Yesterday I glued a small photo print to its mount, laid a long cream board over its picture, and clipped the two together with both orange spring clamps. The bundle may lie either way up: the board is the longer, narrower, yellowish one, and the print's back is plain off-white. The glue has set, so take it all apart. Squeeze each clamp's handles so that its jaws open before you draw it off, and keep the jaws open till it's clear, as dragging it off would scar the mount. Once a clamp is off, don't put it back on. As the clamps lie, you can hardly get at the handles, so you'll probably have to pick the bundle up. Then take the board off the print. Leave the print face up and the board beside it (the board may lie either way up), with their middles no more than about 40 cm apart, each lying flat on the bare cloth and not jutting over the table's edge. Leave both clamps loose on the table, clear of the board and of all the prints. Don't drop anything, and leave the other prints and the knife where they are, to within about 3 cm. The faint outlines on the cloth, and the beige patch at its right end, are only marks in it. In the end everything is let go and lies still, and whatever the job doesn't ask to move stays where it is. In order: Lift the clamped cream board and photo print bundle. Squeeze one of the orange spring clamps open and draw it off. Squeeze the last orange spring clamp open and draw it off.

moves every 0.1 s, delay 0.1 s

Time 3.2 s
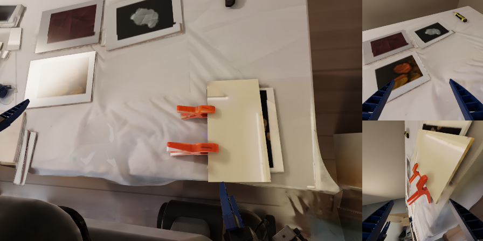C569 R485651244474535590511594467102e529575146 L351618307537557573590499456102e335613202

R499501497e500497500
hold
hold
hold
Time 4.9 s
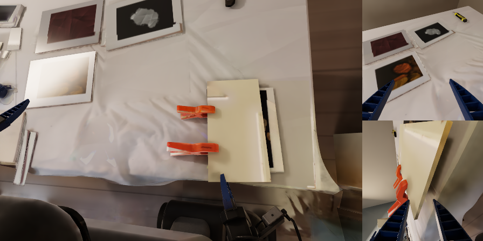C569 R481667254473537589511593465043e524595148 L351618307537557573590499456102e335613202

R498499511
R498500511
R498499511
R499498510
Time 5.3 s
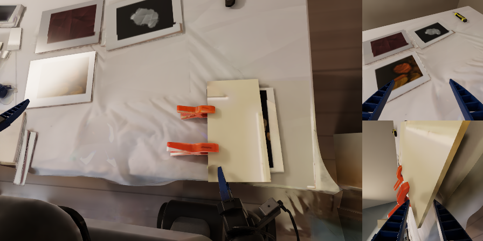C569 R480667258473536589511593465043e523598148 L351618307537557573590499456102e335613202

R499499507
R499499506
R499499507
R498499508
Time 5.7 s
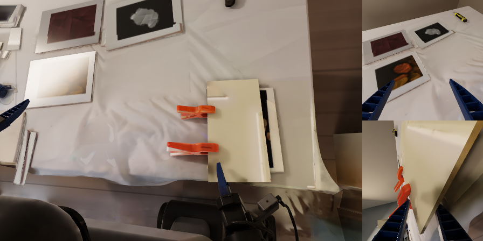C569 R480667260474536589511593465043e522600149 L351618307537557573590499456102e335613202

R499499506
R500499503
hold
hold
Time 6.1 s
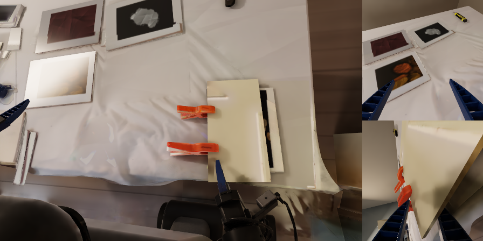C569 R479667262474536589511593465043e521601149 L351618307537557573590499456102e335613202

hold
R500500501500500500460
R500500501500500500460
R500499501500500500472
R500503499499500500480
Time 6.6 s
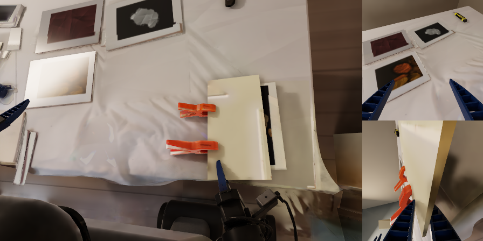C569 R479666263474535590510594466021e521601149 L351618307537557573590499456102e335613202

R500503498499500500480
R500503498499500500480
R500503498
R500503498
R500491498506500502490
R500479499513500504490
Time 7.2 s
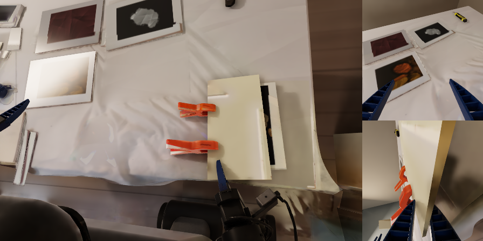C569 R480665263474532591509595469018e522601149 L351618307537557573590499456102e335613202

R499471503514499504483
R498468507511499503488
R499459518509500502490
R500453527507500502491
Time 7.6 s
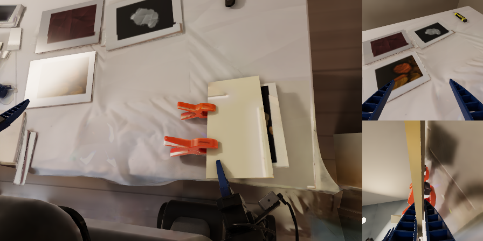C569 R479655264472519594505598482010e525602151 L351618307537557573590499456102e335613202

R501460535505500501491
R501470538504500501491
R501475538504500501491
R500475539504501501491
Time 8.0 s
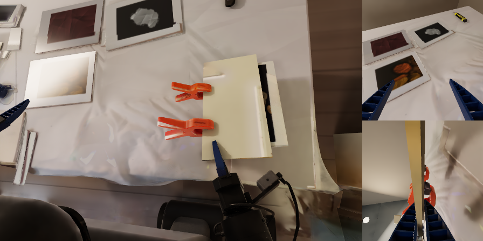C569 R479647277471518594505598482010e523608154 L351618307537557573590499456102e335613202

R500477540504501500491
R500476541504500501491
R500477541504500501491
R500476541505500500491
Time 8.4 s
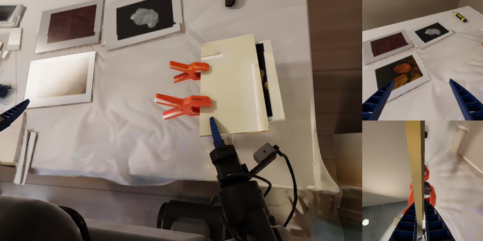C569 R478644292471519594505598482010e519620162 L351618307537557573590499456102e335613202

R500476540504500501491
R500478539504500501491
R500478539504500500491
R499480536503500500491
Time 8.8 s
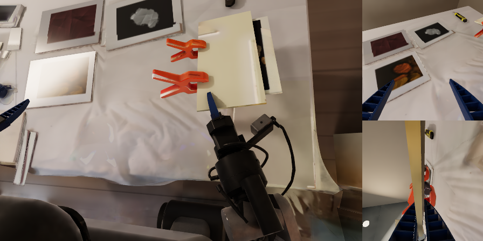C569 R477640306470519594506598482010e515631174 L351618307537557573590499456102e335613202

R500482525504501501491
R500483520504500501491
R500486519e509508523
R499484519e511507523
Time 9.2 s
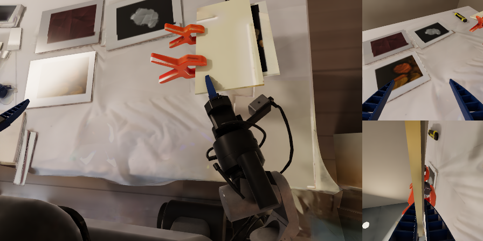C569 R477637315471518594504598483010e514637184 L351618307537557573590499456102e335613202

R498486515
R497487512
R499488510
R499487509
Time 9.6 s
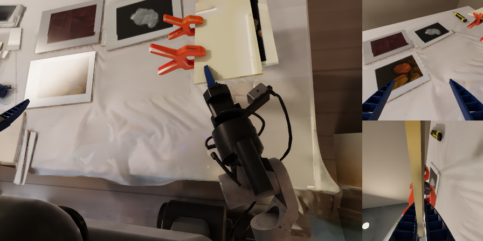C569 R477636320470518594506598483010e517638190 L351618307537557573590499456102e335613202

R499488509e509501512
R499488509e512501513
R497488508
R497488505
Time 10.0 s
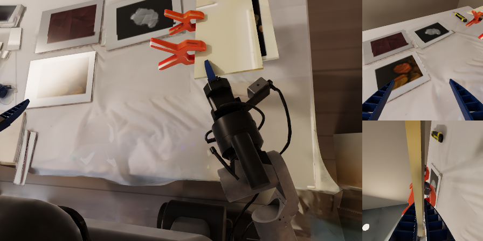C569 R477635323471518594505598483010e518639194 L351618307537557573590499456102e335613202

R498490502
R499490501
R499490501
R499490501
R499490501
R499491500
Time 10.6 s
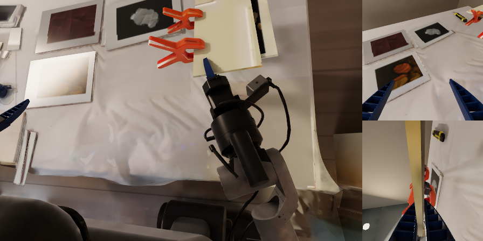C569 R477634323470517594505599484010e519639195 L351618307537557573590499456102e335613202

R499495500
R500497500
hold
hold
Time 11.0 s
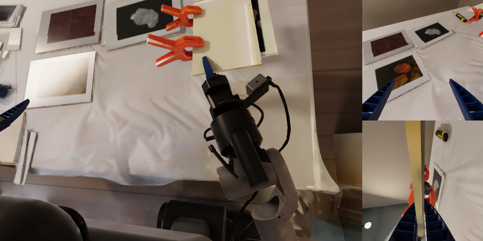C569 R477633323470515594505599485010e519639196 L351618307537557573590499456102e335613202

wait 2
R498501502499500500491e499501503
R492504505497500500491e500502510
R485508510496500500491e501503518
R478511514495500500491e501504525
R477511517495500499491e501503531
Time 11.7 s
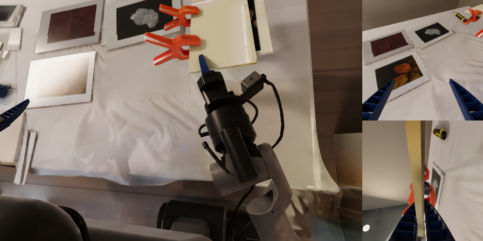C569 R472635327472520594504598480010e519640202 L351618307537557573590499456102e335613202

R477507519496502499491e501502535
R480503520497504499491e501500537
R482498520499504498491e500499537
R486493519502505498491e500497534
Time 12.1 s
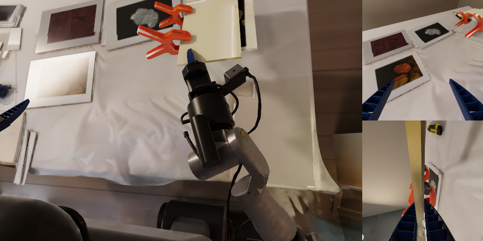C569 R465636335477524594504597476010e519640215 L351618307537557573590499456102e335613202

R490490516503506498491e499496529
R492491512503504498491e499496523
R495494507502502499491e499497514
R499499503e500499506
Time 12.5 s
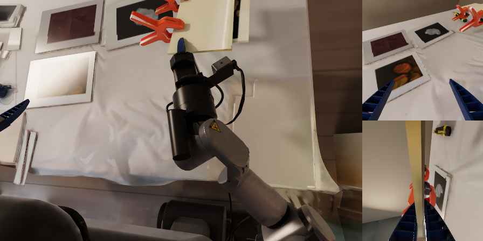C569 R462632339483521596503598480010e518639223 L351618307537557573590499456102e335613202

R500502501
R501502500
R501503500
R501502500
R501502500
R501502500
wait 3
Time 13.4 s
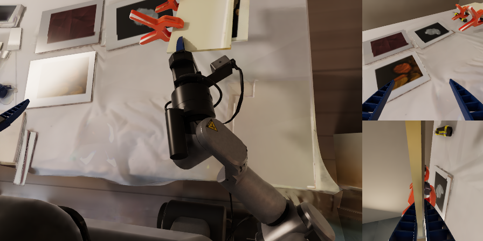C569 R462632340484521596503598480010e518639225 L351618307537557573590499456102e335613202

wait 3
L502499501e500500500
L507497504502501498500e500501501
L515494508504503496500e501503503
L523492511505504493500e502504505
L530488513507505491500e502505506
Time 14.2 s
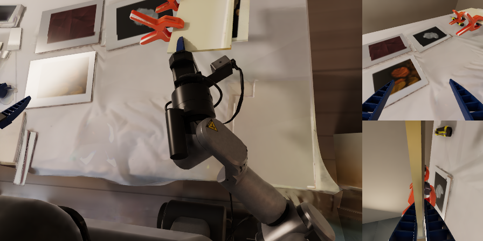C569 R462632340484521596503598480010e518639225 L356616310542551575588496453102e335614203

L536484514508506489500e503506507
L540480516509507487500e503507509
L543476516510507485500e504508510
L545473515510506482500e505509510
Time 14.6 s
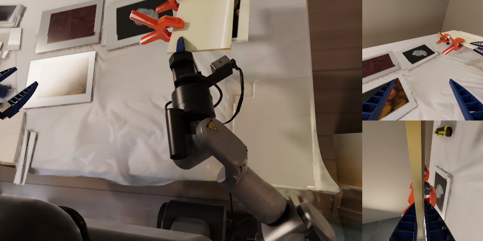C569 R462632340484521596503598480010e518639225 L371608317556532577583488445102e336617207

L546469514510506480500e506510511
L545466512510506479500e506510513
L542464511509505477500e507510513
L539464510507504475500e508510514
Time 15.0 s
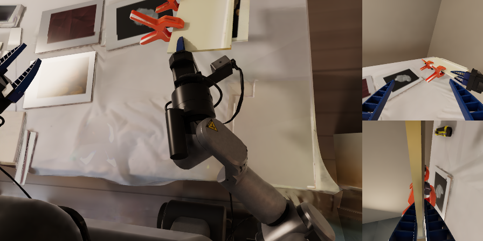C569 R462632340484521596503598480010e518639225 L388593323566501575572473436102e338620212

L534465510505503474500e508510514
L529467510503502473500e508510515
L524471511501500473500e509509515
L520477512498500473500e510509515
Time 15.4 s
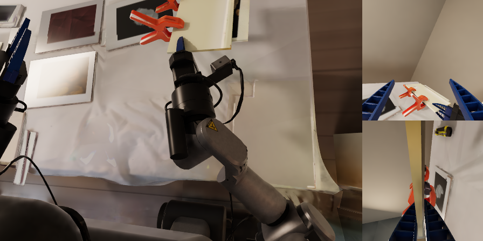C569 R462632340484521596503598480010e518639225 L398580329561471574558452434102e341624218

L517485514495500473500e510509516
L515493516493498474500e510508516
L515502517490498476500e511508516
L516511517487498478500e510507516
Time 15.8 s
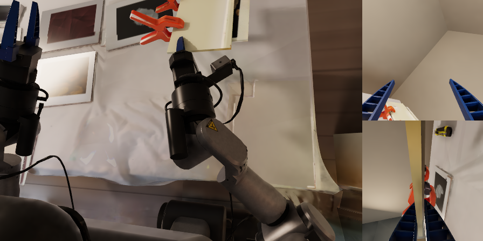C569 R462632340484521596503598480010e518639225 L403576336544457579537428441102e345628224

L517520516485498481500e510506515
L520529514483498483500e511506514
L521535513482498486500e511505514
L525540509481499488500e510504514
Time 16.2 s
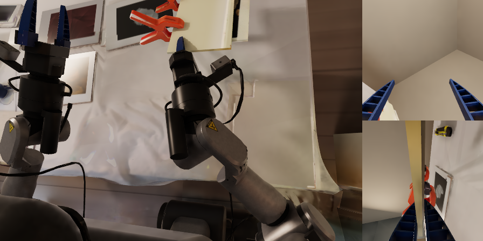C569 R462632340484521596503598480010e518639225 L408587343530467590518410461102e349630230

L526544505481499491500e510504513
L528546500481499494500e510504512
L527547496481500496500e509503511
L527545492482500497500e508502510
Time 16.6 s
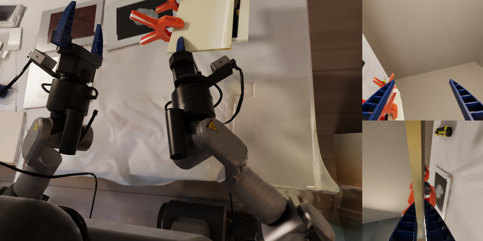C569 R462632340484521596503598480010e518639225 L418607344525490596508401488102e353631234

L524543490483500499500e508502510
L523539487485501500500e507502508
L519535487487501502500e506501507
L516530487489501502500e505501506
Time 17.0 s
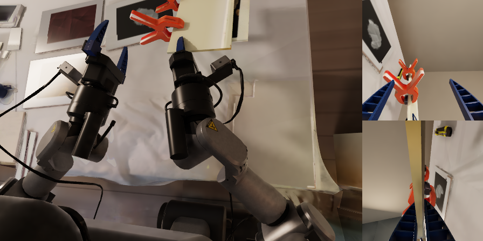C569 R462632340484521596503598480010e518639225 L425622341524510597507401508102e355632238

L513522488492501501500e504501504
L510516491494501501500e503500503
L506509494496501501500e502500502
L503502497e501500501
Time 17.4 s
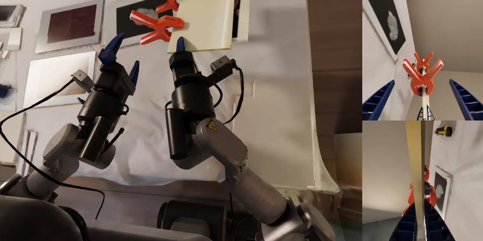C569 R462632340484521596503598480010e518639225 L429631337524522595510402520102e357632239

L502500499
hold
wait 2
L504500505
L507501510501499501500
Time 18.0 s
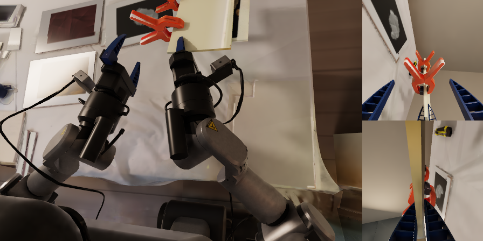C569 R462632340484521596503598480010e518639225 L430631337525522594510403520102e358632240

L509502512501499502500
L510503512501499502500
L509502512501499502500
L508502512501499502500
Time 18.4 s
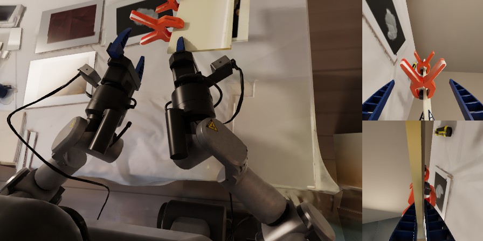C569 R462632340484521596503598480010e518639225 L433632342523521595512403519102e362633244

L505501508
L504501508
L504502509500499501500
L504502510
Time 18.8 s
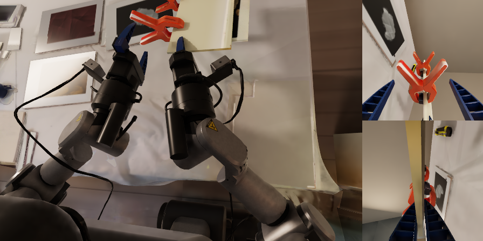C569 R462632340484521596503598480010e518639225 L435633346521521595513403519102e365633246

L504501510
L504501509
L503501508500500501500
L502501507
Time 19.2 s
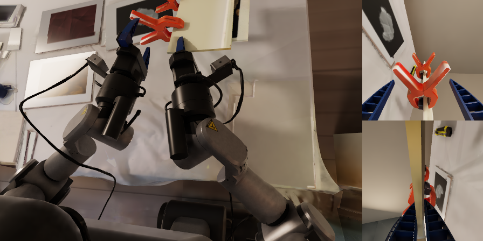C569 R462632340484521596503598480010e518639225 L436633349521521595514403519102e367633249

L501500505
L501501504
L501501505
L501500506
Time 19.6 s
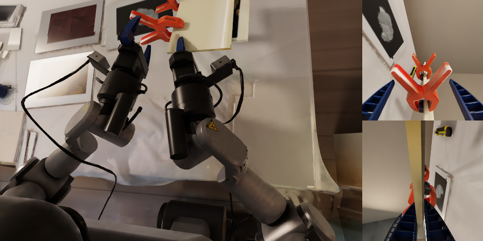C569 R462632340484521596503598480010e518639225 L437634351521521595515403519102e368633250

L500500506
L500500506
L500500506
L500500506
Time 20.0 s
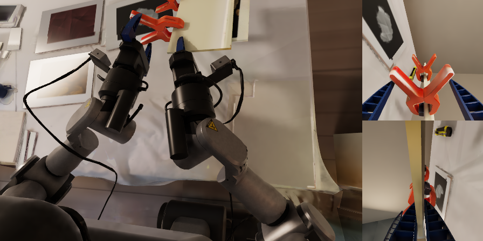C569 R462632340484521596503598480010e518639225 L437634353521522595515403519102e369632251

L499500505
L499500505
L500500505
L500500506
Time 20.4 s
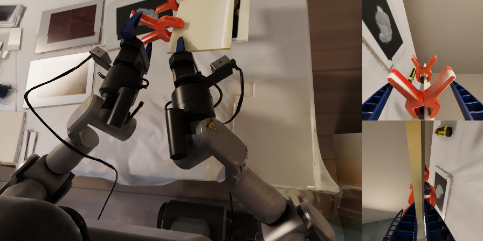C569 R462632340484521596503598480010e518639225 L437635355521522595515403519102e369632252

L500500506
L500499505
L500499503
hold
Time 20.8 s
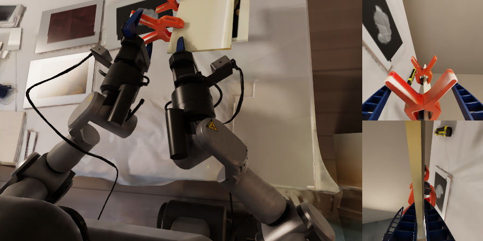C569 R462632340484521596503598480010e518639225 L438635357521521595515403519102e370632253

hold
hold
L498499501
L496499501
L497500501
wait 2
